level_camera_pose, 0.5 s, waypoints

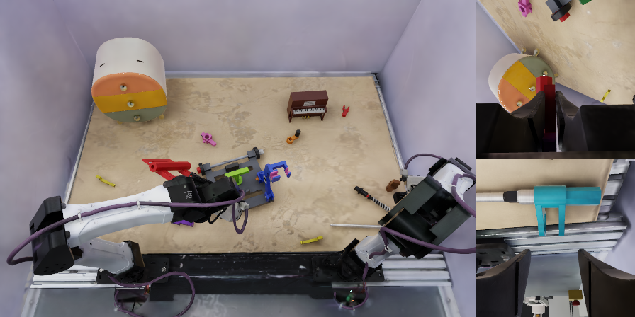R 502 896 259, 2 99 -15, 100 -3 -6, 55. L -117 786 373, -1 74 67, -40 61 -69, 12. Camera 966, 0 87 49, 100 0 0
R625724315502599485600497494055 L471696343499574567460561431012

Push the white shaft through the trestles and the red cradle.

R625733314502599485600498494055 L471696343499574567460561431000
